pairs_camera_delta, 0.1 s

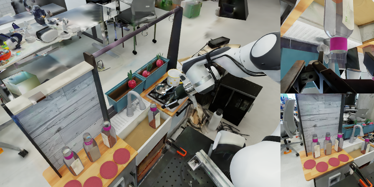R 129 56 1078, -76 49 43, -2 65 -76, 72. Camera 919, 0 -71 -71

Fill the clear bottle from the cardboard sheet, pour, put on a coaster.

position x=-16 y=+11 z=+12 rotation rx=-0.1 ry=-0.2 rz=+0.2 grip=+1
